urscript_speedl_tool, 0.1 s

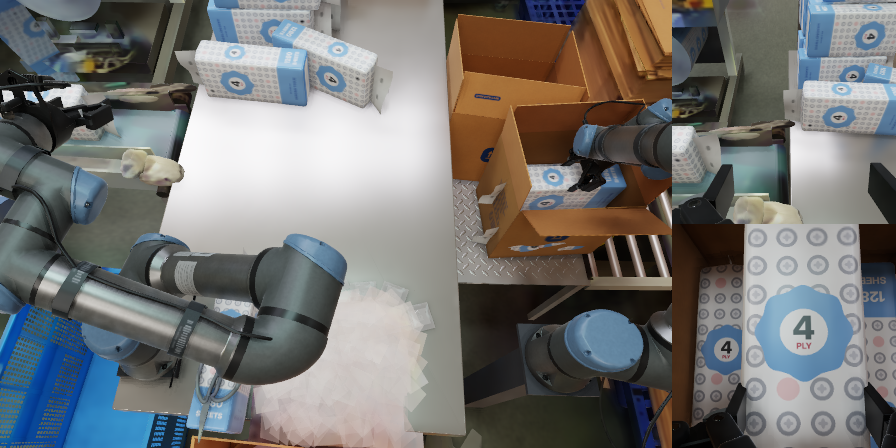R 665 1131 706, -38 93 -1, -4 0 100, 74. L -483 667 591, 4 52 85, 100 1 -5, 88. Camera 1415, -1 90 44, 100 1 0

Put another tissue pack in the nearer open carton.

speedl(in_tool([-0.019, -0.002, 0.047, 0.00, 0.00, 0.00]), a=5) # right
rq_move(157) # right
speedl(in_tool([0.000, 0.000, 0.000, 0.00, 0.00, 0.00]), a=5) # left
rq_move(0) # left
